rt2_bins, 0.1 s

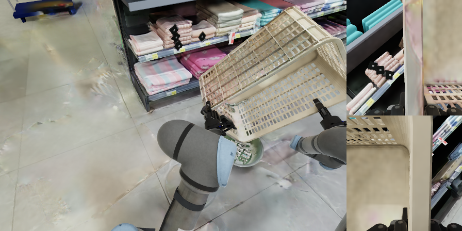R 638 -619 452, 99 7 7, 11 -71 -69, 19. L 598 -70 451, 99 5 10, 10 -71 -70, 21. Camera -69 71 1107, 66 5 -75, 6 -100 -1

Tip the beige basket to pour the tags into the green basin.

0 128 127 128 128 127 128 255 128 127 128 128 128 128 254
